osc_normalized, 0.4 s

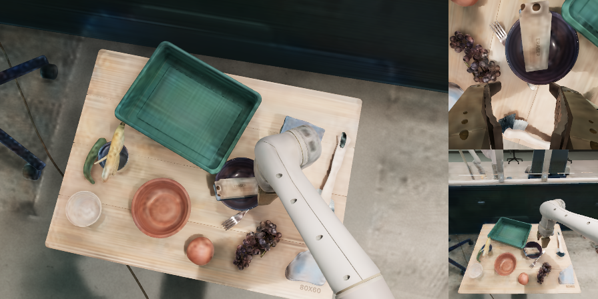R 561 -148 182, -12 15 -98, 97 25 -9, 76. Camera 378 -79 1407, 21 3 -98, 15 -99 1

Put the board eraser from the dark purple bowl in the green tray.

[0.050, 0.117, -0.082, 0.031, 0.033, 0.069, 0.00]
